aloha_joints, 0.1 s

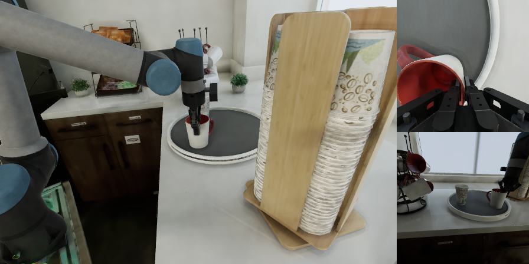R joints -200 -81 106 -116 -86 20, 549 -39 110, 4 5 -100, -65 -76 -7, 5. Camera 190 -586 473, 48 72 -50, 81 -58 -6
[-3.490, -1.413, 1.845, -2.028, -1.505, 0.358, 0.06]

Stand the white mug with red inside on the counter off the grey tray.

[-3.489, -1.415, 1.841, -2.022, -1.507, 0.358, 0.00]
